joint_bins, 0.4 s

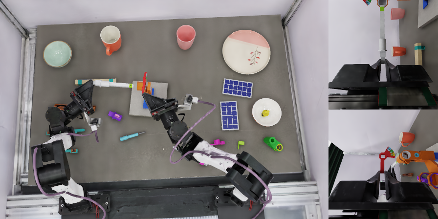R joints 49 93 46 49 27 87, 358 33 249, 93 38 1, 1 -1 -100, 13. L joints 10 104 36 71 63 88, 437 246 176, 61 -79 1, 1 0 -100, 13. Camera -14 -11 1441, 26 -1 -97, -5 -100 0

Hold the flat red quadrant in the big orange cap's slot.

128 131 124 134 128 131 0 128 128 128 128 128 128 0
